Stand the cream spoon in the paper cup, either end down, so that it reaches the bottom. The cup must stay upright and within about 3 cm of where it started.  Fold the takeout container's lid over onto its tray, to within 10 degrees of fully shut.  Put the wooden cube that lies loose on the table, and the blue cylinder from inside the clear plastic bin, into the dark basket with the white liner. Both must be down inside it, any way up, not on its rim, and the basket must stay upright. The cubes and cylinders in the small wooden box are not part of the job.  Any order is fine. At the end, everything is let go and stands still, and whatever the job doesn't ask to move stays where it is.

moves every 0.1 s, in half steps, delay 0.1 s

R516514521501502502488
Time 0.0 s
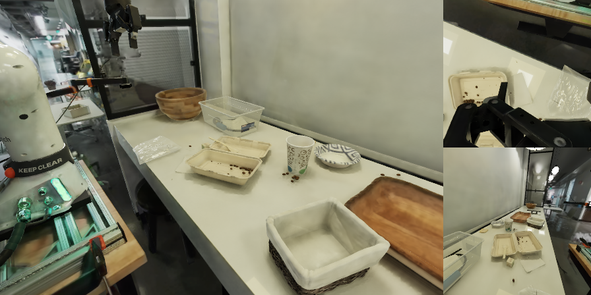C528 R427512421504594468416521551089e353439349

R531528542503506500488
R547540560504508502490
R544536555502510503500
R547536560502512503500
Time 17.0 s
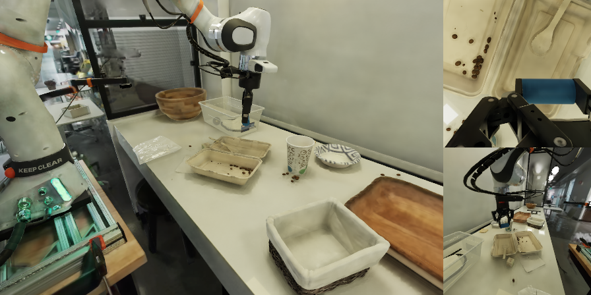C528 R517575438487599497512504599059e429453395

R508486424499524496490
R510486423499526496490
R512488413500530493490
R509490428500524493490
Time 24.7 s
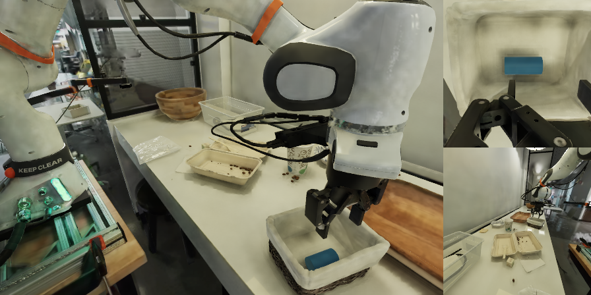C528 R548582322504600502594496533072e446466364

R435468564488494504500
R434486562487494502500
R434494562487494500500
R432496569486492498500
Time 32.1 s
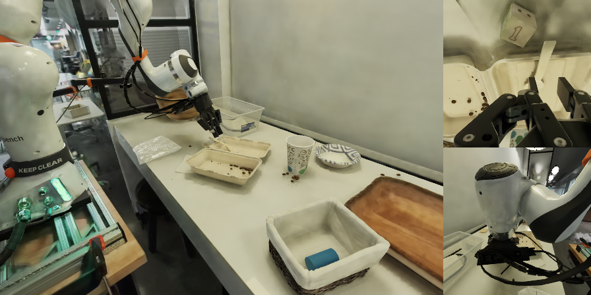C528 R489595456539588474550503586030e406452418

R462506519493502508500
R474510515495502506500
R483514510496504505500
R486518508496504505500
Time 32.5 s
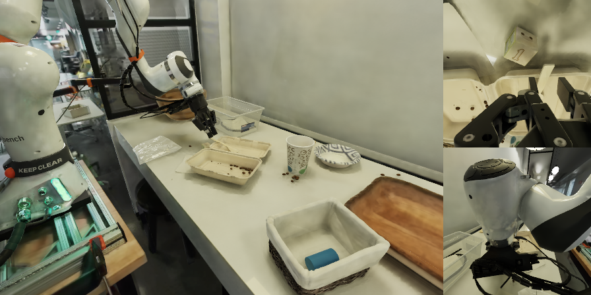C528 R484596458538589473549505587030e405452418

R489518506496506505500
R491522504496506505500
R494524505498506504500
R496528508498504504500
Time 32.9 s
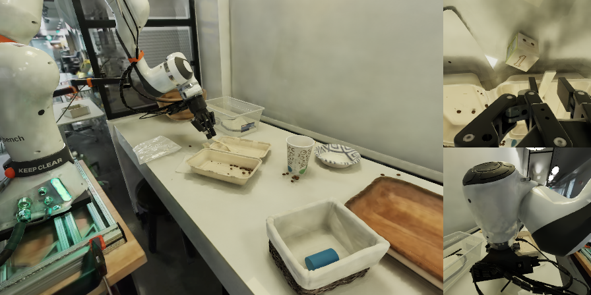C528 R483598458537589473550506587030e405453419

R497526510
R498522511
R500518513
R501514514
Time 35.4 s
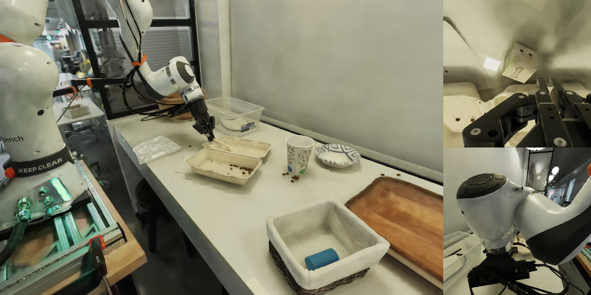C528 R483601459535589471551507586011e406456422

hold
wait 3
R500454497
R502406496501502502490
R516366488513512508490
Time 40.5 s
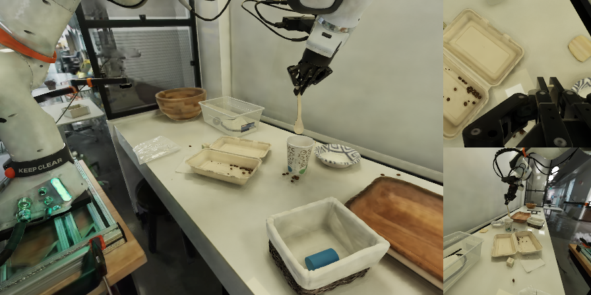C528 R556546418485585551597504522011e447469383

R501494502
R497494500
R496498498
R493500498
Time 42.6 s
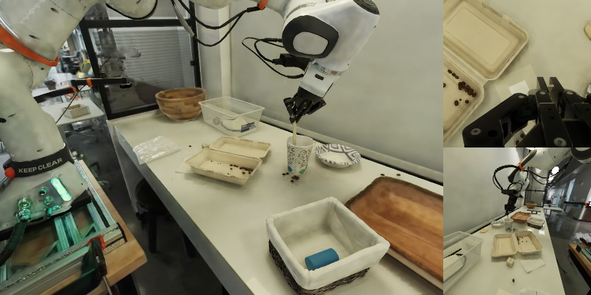C528 R554569418483586549597507521011e450475384

R515530504502500493490
R516530505502500493490
R516528505504500495490
R516528505504500495490
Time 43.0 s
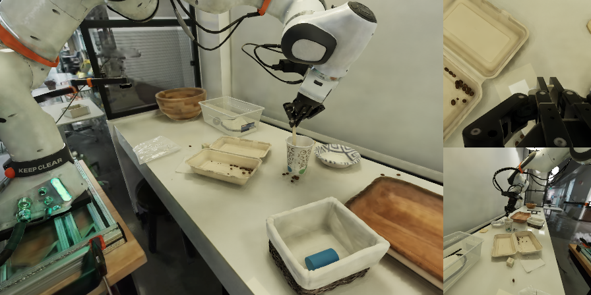C528 R554572418483586548597507522011e451477384

R516528505505500494490
R518524504504500492490
R518520504505500494490
R516514505505500494514
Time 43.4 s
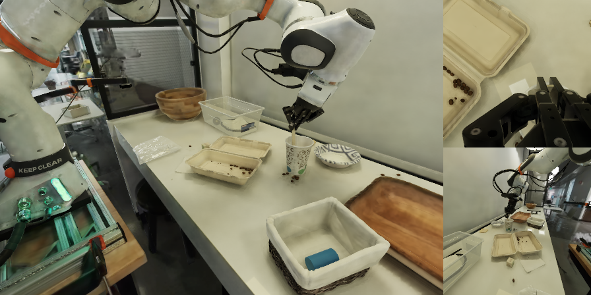C528 R554575417483586548597507522011e451478385

R518510507505500494511
R518508507505500494511
R519508506505500494500
R519508506505502494500
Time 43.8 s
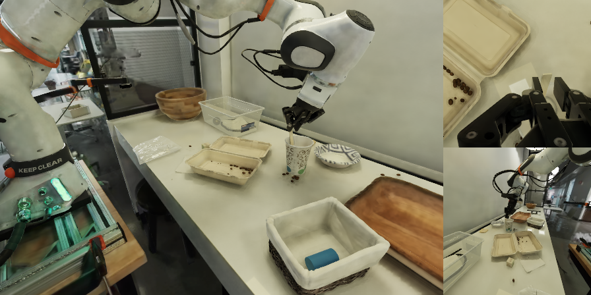C528 R554575418483586548597507522022e452478385

R515508504504502495500
R511506502
R507502500
R504500499
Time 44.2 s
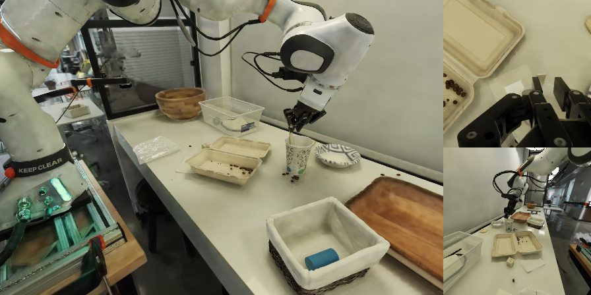C528 R555577418485585550598504522022e452479385

R503498500
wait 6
R501474494
R501446492
R490428497497494502512
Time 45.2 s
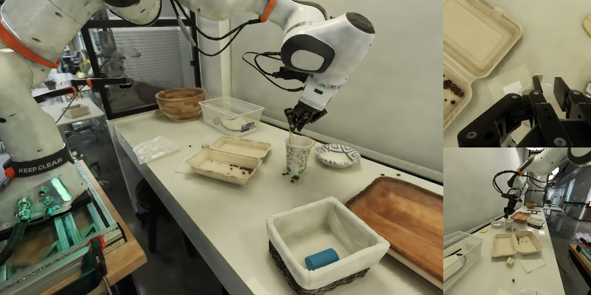C528 R557575418487586550598503522022e452478385

R475416504492490503512
R448434521484478505509
R428458537476470505500
R432480533476474505500
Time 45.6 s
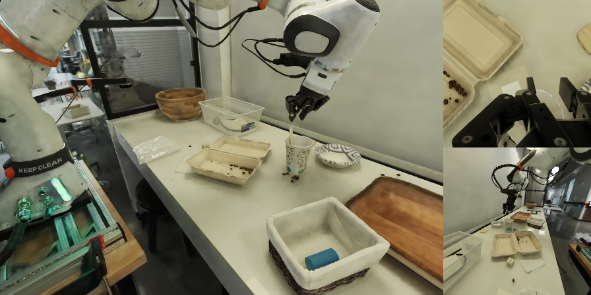C528 R555565422483587547595503530035e450476386

R427496540474470505500
R419504536472468506500
R430502517476474505500
R427504522475470504500
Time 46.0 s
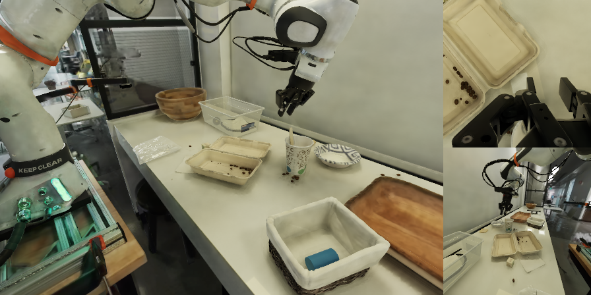C528 R547567431476591535590507543035e448475392

R424508525472466503500
R435504514477472502500
R434512522477470502500
R432522523474466502500
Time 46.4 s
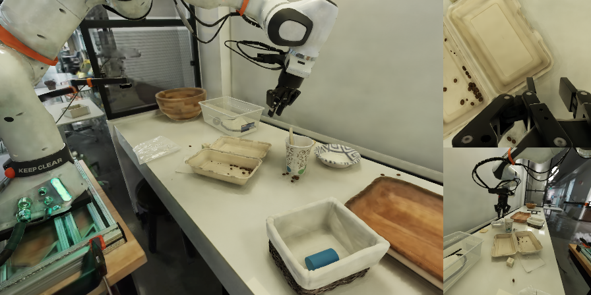C528 R540569438472593523583511555035e446475397

R441518512477470502500
R444528519475468504500
R446540525474466502500
R458538517477470502500
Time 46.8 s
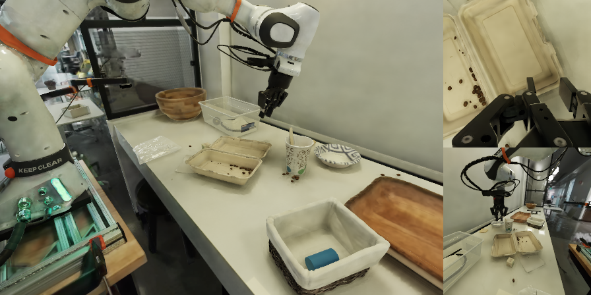C528 R533573444469595510574517565035e444476403

R460544523476466501500
R462548529473462500500
R473536520476468501500
R472538526476468501500
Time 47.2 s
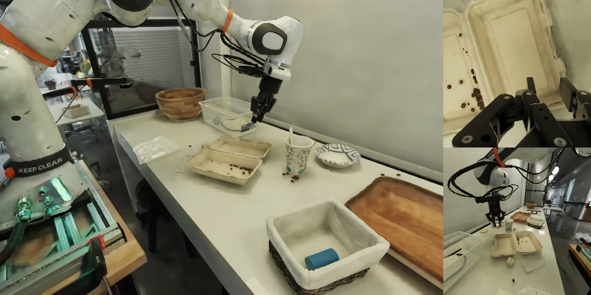C528 R526581451468595496563524574035e442479409

R475536524477468500500
R478534521477470500500
R486522511482476499500
R489516508483480500500
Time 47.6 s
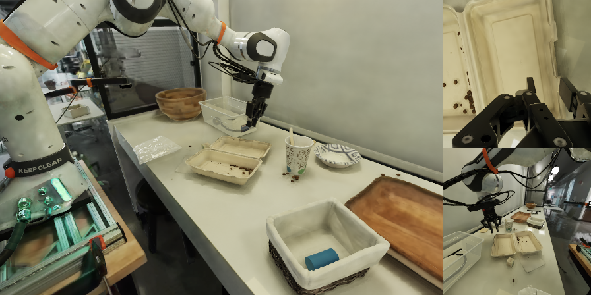C528 R522588456470594485554530579035e442485415

R491510504486480501500
R492508503486482501500
R492508503486482501500
R492506503487484500500
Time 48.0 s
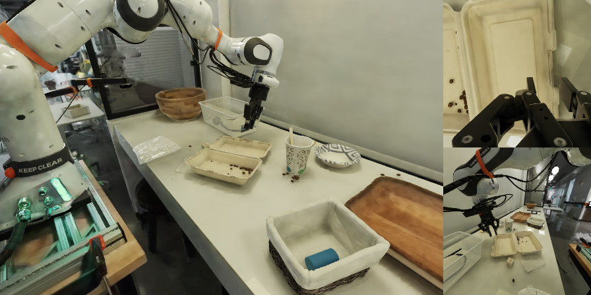C528 R521590459470593479548534581035e441489418

R494506502487486500500
R493504500487486500500
R494502499487486500500
R496500498489488498500
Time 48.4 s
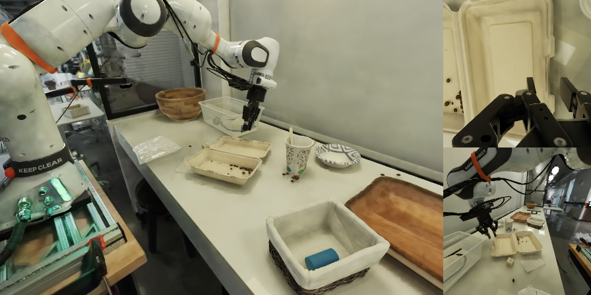C528 R519593461471592475544536582035e441492419

R496498495490490500500
R498494491492492499500
R502492489492494499500
R500490487493494500500
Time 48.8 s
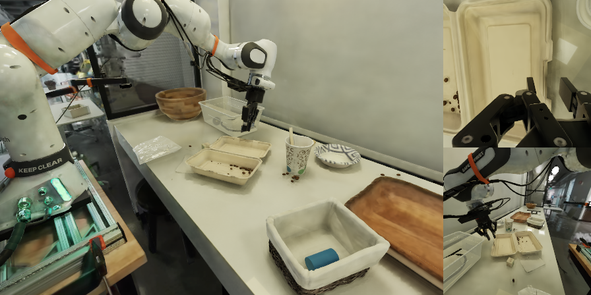C528 R519594462472592473543537583035e441493420

R500490487493494500500
R500490487493494500500
R501492492494496499500
R499494496
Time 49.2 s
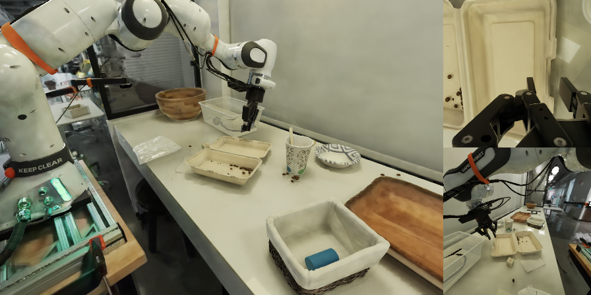C528 R519593460473592471541539583035e441493420

hold
hold
hold
hold
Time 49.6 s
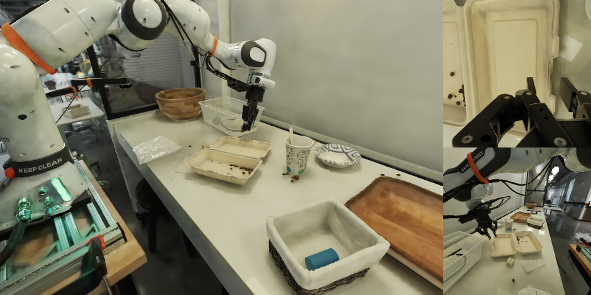C528 R519592460473591470540539582035e441494421

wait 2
R499518498
R499536498
R498550497
R499558498
R503548500
R506542501
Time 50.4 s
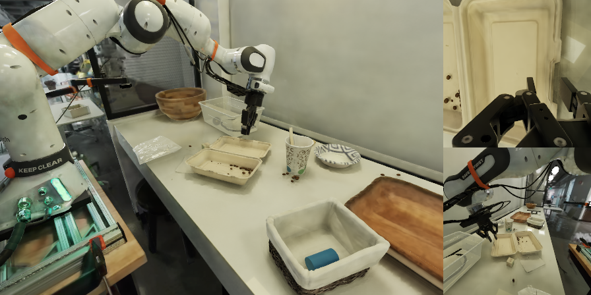C528 R518599459472591468540541582035e441496421

R506534501
R506528501
R506520501
R504520499
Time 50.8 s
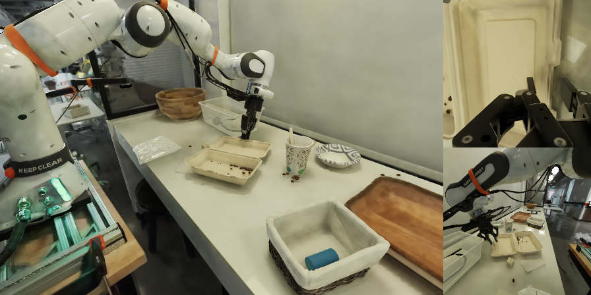C528 R518602459472591468539541582035e441498421

R504522499
R503524498
R502528496
R500522497
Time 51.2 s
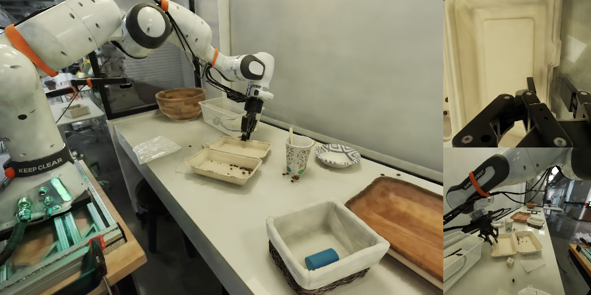C528 R518604458473591468539541582035e441499422

R502518499
R503512500
R504508502
R504508502
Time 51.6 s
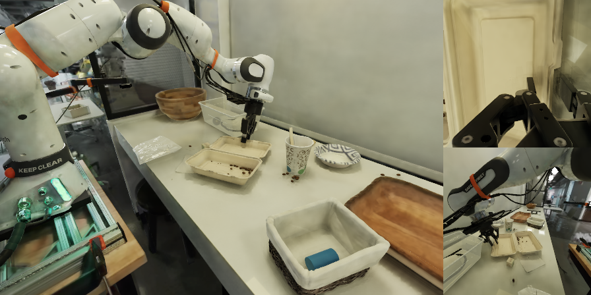C528 R517606458473591468539541582035e441499422

R504508502
R501506502
hold
hold
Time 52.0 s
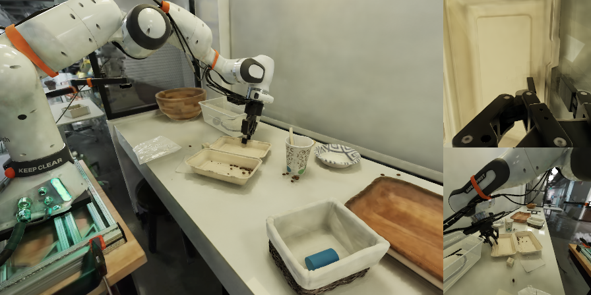C528 R518607458473591469540540583035e441499421

R497496500
R497494502
R497494502
R497494502
R496494501
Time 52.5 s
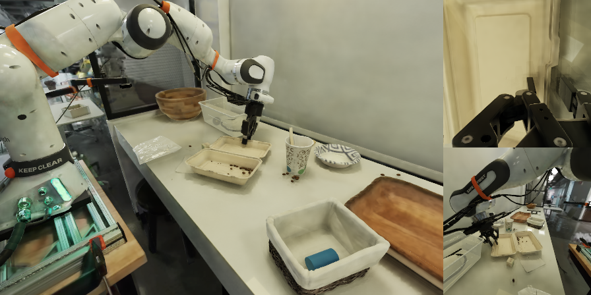C528 R518607458473591469540539583035e442499421

R496496501
hold
hold
hold
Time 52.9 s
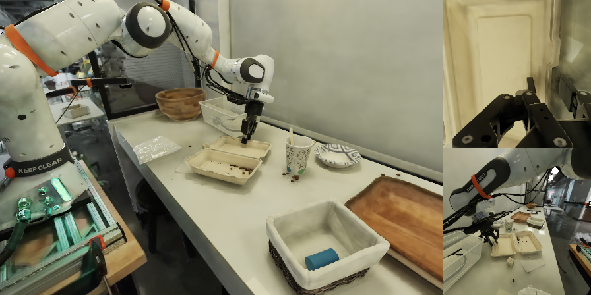C528 R518606458473591470540539583035e441498421

hold
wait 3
R502500499500500500466
R502500499500500500466
R502500499500500500470
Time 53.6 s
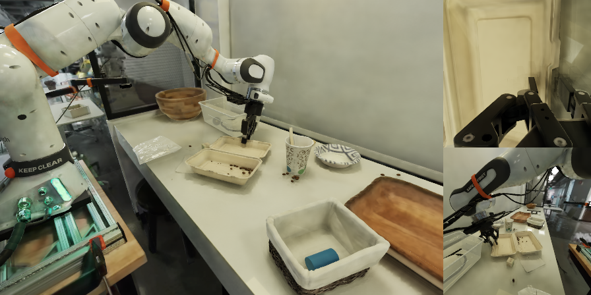C528 R518607458473591470541539582021e441498421

R502500499500500500479
R502500499500500500489
hold
hold
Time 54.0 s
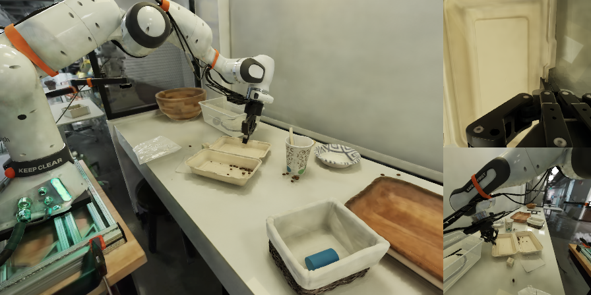C528 R518607458473591470541539582003e441498421

hold
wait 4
R500476503514500492497
R500452507526500485497
R494432502538498481497
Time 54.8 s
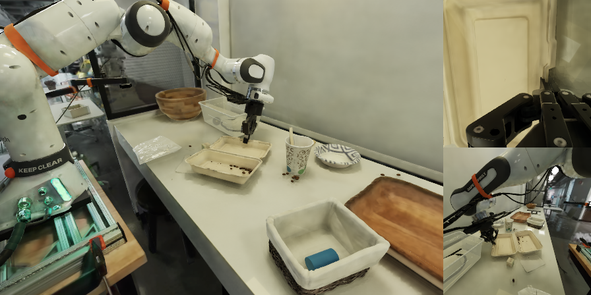C528 R520606460476594475543533584003e440493420

R479418496544496482497
R466416488547494482497
R455420484548494481497
R452424476548494481497
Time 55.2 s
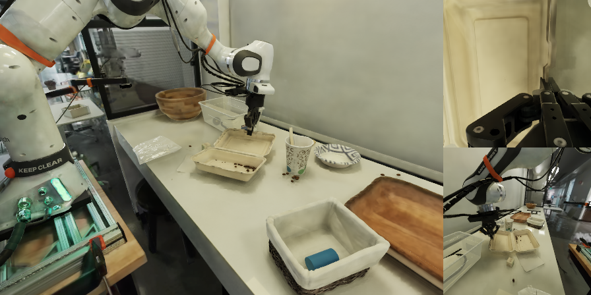C528 R523595460488599498547508588003e436474414

R451428472547494480497
R452432469546494478497
R453434468546492478497
R455434466545492476497
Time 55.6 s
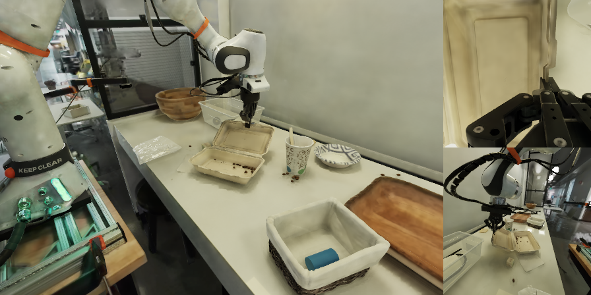C528 R520585457500597523546480586003e429458403

R457436462545492476497
R457440460545494476497
R458444457544494475497
R461450454542494473497
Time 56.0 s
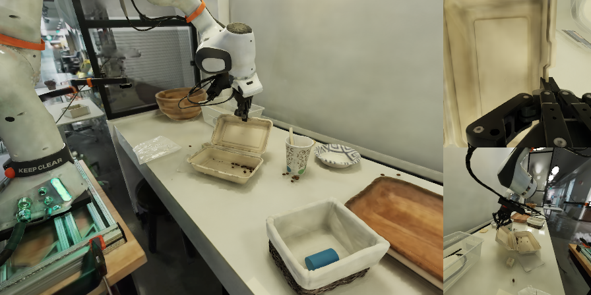C528 R517577453511588547543453577003e424449391

R462452453542492473497
R464456452542492473497
R465458454542492473497
R467462452544494472497
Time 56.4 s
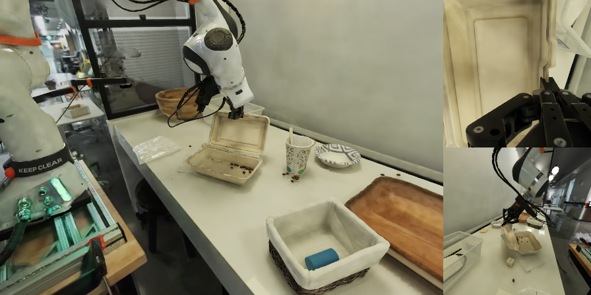C528 R513571446520575563536434566004e420444383

R467464450545494474497
R467470450544494472497
R469474448547496472497
R470478450542496473497
